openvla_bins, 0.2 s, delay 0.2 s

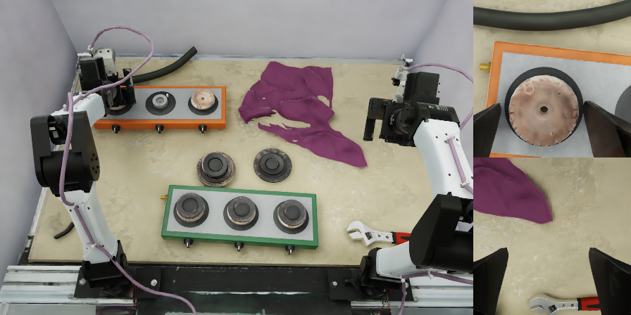R 378 -51 951, 7 -6 100, 99 15 -6, 87. L -362 -184 1110, -10 -37 92, 99 -10 7, 86. Camera 962, 1 -49 -87

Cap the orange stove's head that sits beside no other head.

128 128 128 128 128 128 254 128 128 128 128 128 128 255
